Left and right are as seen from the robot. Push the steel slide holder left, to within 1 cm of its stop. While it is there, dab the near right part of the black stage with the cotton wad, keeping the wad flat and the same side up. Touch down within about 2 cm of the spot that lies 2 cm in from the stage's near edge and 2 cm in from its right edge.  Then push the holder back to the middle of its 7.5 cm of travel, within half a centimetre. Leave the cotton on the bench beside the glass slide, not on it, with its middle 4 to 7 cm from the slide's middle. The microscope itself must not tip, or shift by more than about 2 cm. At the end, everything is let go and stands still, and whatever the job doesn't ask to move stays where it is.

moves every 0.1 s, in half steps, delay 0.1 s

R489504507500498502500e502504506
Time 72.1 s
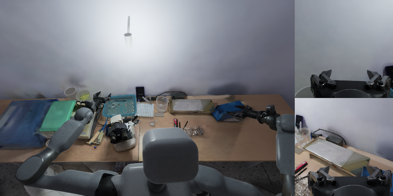C551 R639704390457558569585500553090e640681254 L411704435520528594598501478089e365672282

R456512525504490506500e508516523
R406522551505480514500e515534547
R350528573507468519500e520546578
R297522585508458523500e520550604
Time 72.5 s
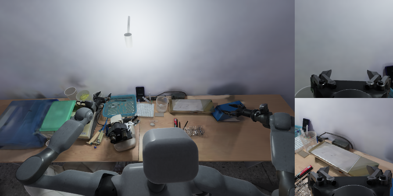C551 R623707398445552565578505562090e642685263 L411704435520528594598501478089e365672282

R249506584510450523500e515546629
R212488569510442521500e503532649
R184470541511438517500e490510666
R300476515508460507500e488498603
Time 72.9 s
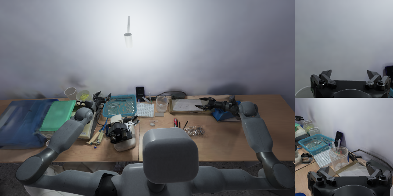C551 R570707412418538543550510586090e643691286 L411704435520528594598501478089e365672282

R296472491508458503500e478480607
R251464472508450501500e462456632
R198466432509438493500e440426656
R228478408509442485500e426400639
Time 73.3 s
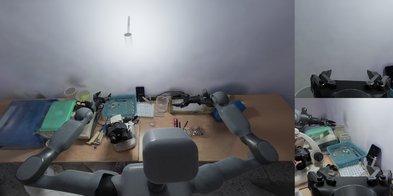C551 R523701406408536516519506598090e636683310 L411704435520528594598501478089e365672282

R273496395508450478500e415384614
R319516394508458475500e411376586
R363532404508466473500e411376560
R403540423508474471500e415386536
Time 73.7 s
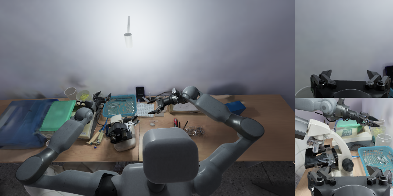C551 R486703387413549491491501600090e621663329 L411704435520528594598501478089e365672282

R438540441508482473500e426404519
R463532461507490480500e443428506
R480520476505494488500e466456499
R493508489502498494500e484480501
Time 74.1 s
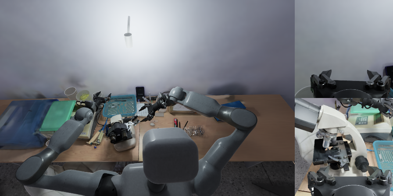C551 R477710378422561486482499598090e610648332 L411704435520528594598501478089e365672282

hold
hold
hold
hold
R482514497500500500478
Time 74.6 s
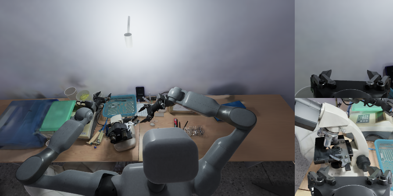C551 R476710377422562487482499598090e608646333 L411704435520528594598501478089e365672282

R464526493498500500478
R453538485498500500460
R451540482498500500472
R455538481498498500468
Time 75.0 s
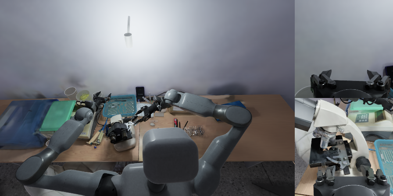C551 R469716376422561488484499599048e604646337 L411704435520528594598501478089e365672282

R459534485498498500481
R467530488498498500489
R475526490
R482520493
